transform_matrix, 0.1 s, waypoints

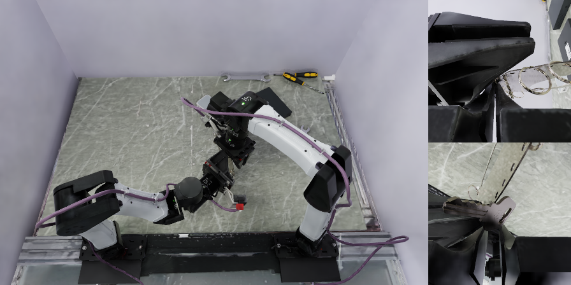R 213 -88 191, 5 6 -100, 69 -72 -1, 14. L 233 -47 213, 70 -71 1, 8 7 -100, 2. Camera -178 11 957, 52 -3 -86, -2 -100 2
right matrix: 0.722 0.691 0.048 0.213 0.688 -0.723 0.057 -0.088 0.074 -0.008 -0.997 0.191; gripper: 0.014
left matrix: -0.708 0.075 0.702 0.233 -0.699 0.065 -0.712 -0.047 -0.100 -0.995 0.006 0.213; gripper: 0.002

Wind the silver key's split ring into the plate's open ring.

right matrix: 0.712 0.685 0.154 0.229 0.675 -0.728 0.117 -0.083 0.193 0.021 -0.981 0.205; gripper: 0.016
left matrix: -0.738 -0.111 0.665 0.225 -0.670 0.005 -0.742 -0.050 0.079 -0.994 -0.078 0.183; gripper: 0.000
